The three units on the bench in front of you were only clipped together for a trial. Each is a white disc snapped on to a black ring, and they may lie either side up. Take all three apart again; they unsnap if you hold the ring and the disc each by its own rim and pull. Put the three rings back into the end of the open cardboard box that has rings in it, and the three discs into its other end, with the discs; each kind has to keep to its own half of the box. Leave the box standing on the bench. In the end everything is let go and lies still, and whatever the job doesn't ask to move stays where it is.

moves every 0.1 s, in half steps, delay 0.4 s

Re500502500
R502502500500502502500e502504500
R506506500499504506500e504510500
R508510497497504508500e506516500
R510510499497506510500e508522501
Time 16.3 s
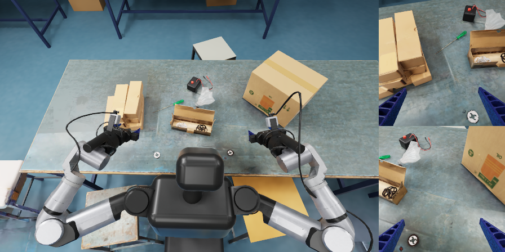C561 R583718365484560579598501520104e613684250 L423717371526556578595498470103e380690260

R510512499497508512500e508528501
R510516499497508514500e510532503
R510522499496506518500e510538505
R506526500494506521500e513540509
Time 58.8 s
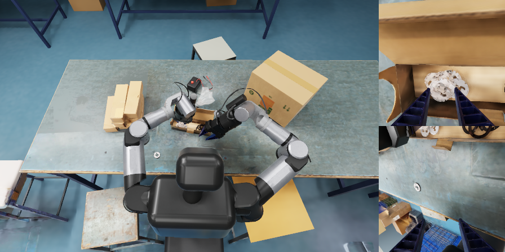C561 R515745367436577498576563483047e604698326 L484772407492597524597513478036e442699351

hold
hold
hold
hold
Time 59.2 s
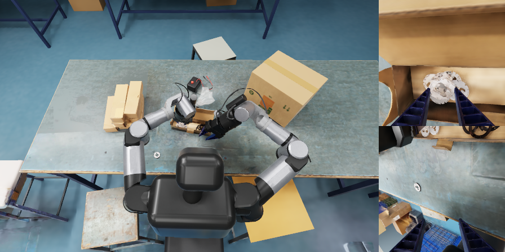C561 R514745367436577499576563483047e604698326 L484774407492597524597513477036e442700351

hold
L500500500500500500514
L500498500500500500512
L500490500500500500507
L500484500
L498454494
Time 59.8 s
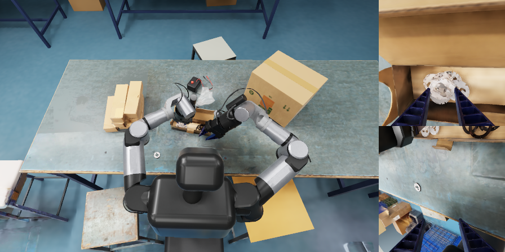C561 R514745367436577499576563483047e604698326 L484774406492597524597513478038e442700351

L493430489
L482438471500500498500
L468464452498498498500
L472482458
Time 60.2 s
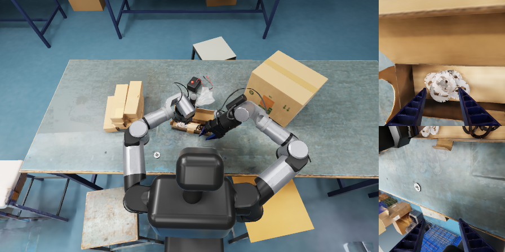C561 R514745367436577499576563483047e604698326 L484773406492597524597514478047e442700351

L474496456496498498507
L465504445494496497507
L468504456496496498500
L472504456496496498500
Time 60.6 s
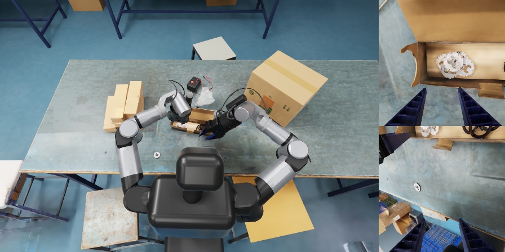C561 R514745367436577499576563483047e604698326 L479761400492597523597513479047e433693349

L465506447494494497500
L459506443492494497500
L463506441492494497500
L461506441494494497500
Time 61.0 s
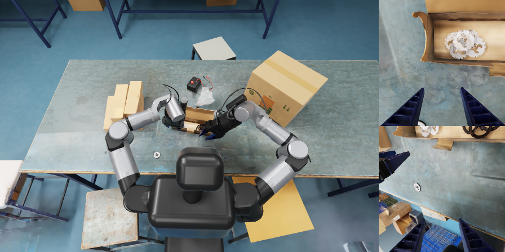C561 R514745367436577499576563483047e604698326 L472762391493598520598510483053e423692347

L461506443494494497500
L461506443492492497500
L461506441492490495500
L461504443492490495500
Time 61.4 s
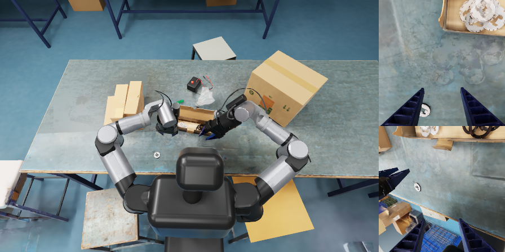C561 R514745367436577499576563483047e604698326 L464763379494599514599507488053e412692342

L465516447490490495500
L470526456490490495500
L475528462492490495500
L479522468494492497500
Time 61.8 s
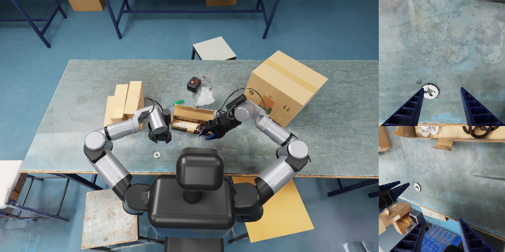C561 R514745367436577499576563483047e604698326 L455764368497600508600504494053e402691335

L486514479494496499500
L495516490
L498520496
L498520496
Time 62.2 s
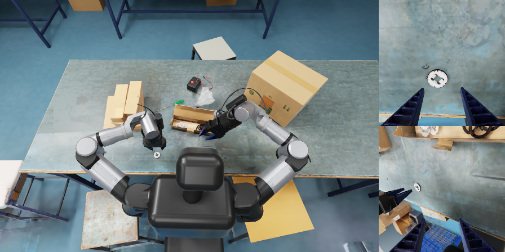C561 R514745367436577499576563483047e604698326 L450768360500600503600500501053e395691329

L500516496
L500512498
L500512498
L500512498
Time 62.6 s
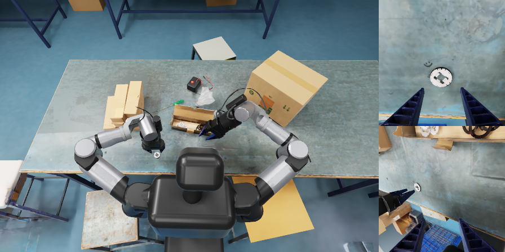C561 R514745367436577499576563483047e604698326 L448772357500600500600500503053e393693328

L502512496
L502508498
L502506498
hold
